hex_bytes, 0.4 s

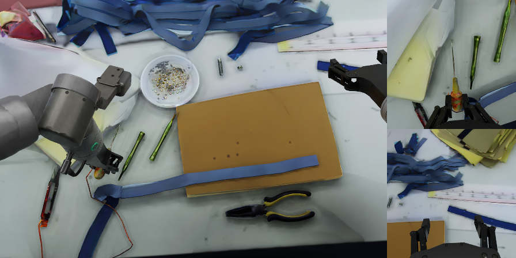R 265 691 368, -13 60 79, 98 -2 18, 72. L -161 813 228, 0 100 1, 95 0 -31, 18. Camera 856, 0 94 34, 100 0 0

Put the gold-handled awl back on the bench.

8008008008008008000007EE7DD89F800800800F24
